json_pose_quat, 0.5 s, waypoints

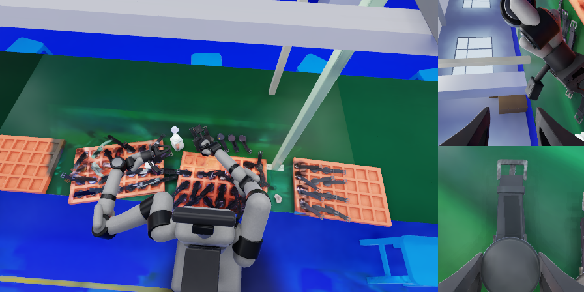R 558 125 35, 56 46 -68, 60 -80 -4, 43. L 379 236 236, 48 -87 -13, -7 11 -99, 37. Camera -126 -37 1303, 46 2 -89, 9 -100 2
{"right": {"position": [0.558, 0.125, 0.035], "rotation": [0.145, -0.873, -0.282, -0.370], "gripper": 0.043}, "left": {"position": [0.379, 0.236, 0.236], "rotation": [0.163, -0.188, 0.727, -0.640], "gripper": 0.037}}

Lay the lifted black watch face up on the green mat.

{"right": {"position": [0.559, 0.125, 0.028], "rotation": [0.125, -0.872, -0.288, -0.375], "gripper": 0.032}, "left": {"rotation": [0.163, -0.189, 0.726, -0.641], "gripper": 0.038}}
